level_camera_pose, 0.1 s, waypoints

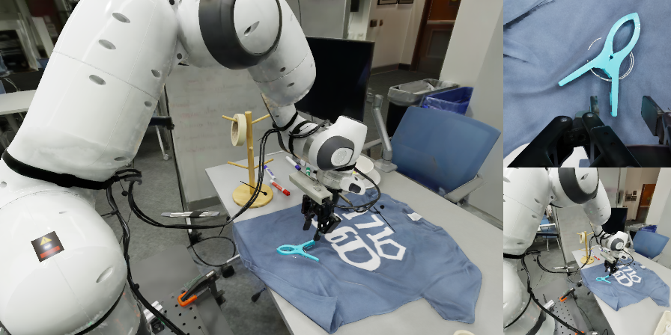R 150 573 592, -28 95 -14, -45 0 89, 47. Camera 637, -3 50 87, 100 5 0
R537643398472595486455500589047

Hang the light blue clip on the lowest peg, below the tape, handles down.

R538643398474595486456501590047
